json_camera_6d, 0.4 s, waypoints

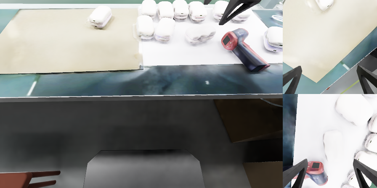R 199 -226 336, -16 43 89, -27 -89 38, 84. L -261 -231 238, 11 39 91, 71 62 -35, 99. Base. Camera 279, 1 -50 -86
{"right": {"position": [0.199, -0.226, 0.336], "rotation": [-0.950, 0.180, -0.254, -0.270, -0.885, 0.379], "gripper": 0.084}, "left": {"position": [-0.261, -0.231, 0.238], "rotation": [0.699, -0.685, 0.208, 0.707, 0.616, -0.349], "gripper": 0.099}, "base": [0.000, 0.000, 0.000]}

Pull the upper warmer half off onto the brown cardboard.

{"right": {"position": [0.202, -0.229, 0.357], "rotation": [-0.944, 0.250, -0.215, -0.321, -0.849, 0.420], "gripper": 0.084}, "left": {"position": [-0.261, -0.231, 0.238], "rotation": [0.699, -0.685, 0.208, 0.707, 0.616, -0.349], "gripper": 0.099}, "base": [0.000, 0.000, 0.000]}
